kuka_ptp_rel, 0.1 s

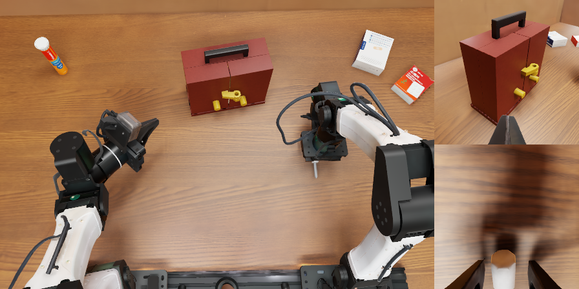R joints 6 109 62 -48 1 6, 301 -222 18, -5 -1 -100, 0 -100 1, 36. L joints 10 70 23 26 51 16, 326 167 197, 70 -68 -23, -69 -72 2, 0. Camera 31 36 919, 32 -1 -95, -3 -100 0

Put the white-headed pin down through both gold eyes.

R: PTP_REL {A1 0.00, A2 0.05, A3 -0.03, A4 0.07, A5 0.00, A6 0.00}
R: GRIP(37.0)
L: PTP_REL {A1 -0.20, A2 0.13, A3 -0.07, A4 0.48, A5 -0.08, A6 -0.43}
